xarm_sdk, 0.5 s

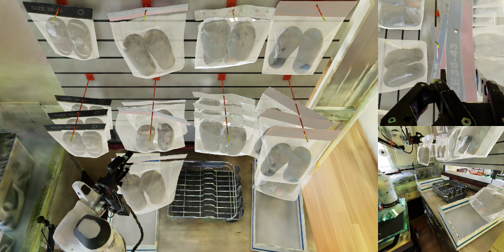R 483 221 630, 88 -47 0, 0 0 -100, 41. Camera -16 2 1504, 59 2 -80, 3 -100 0
arm.set_servo_cartesian([482.8, 221.4, 630.0, -89.8, 0.0, -118.3])
arm.set_gripper_position(416)

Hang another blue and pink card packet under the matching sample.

arm.set_servo_cartesian([510.4, 226.7, 666.9, -89.8, 0.0, -117.9])
arm.set_gripper_position(8)
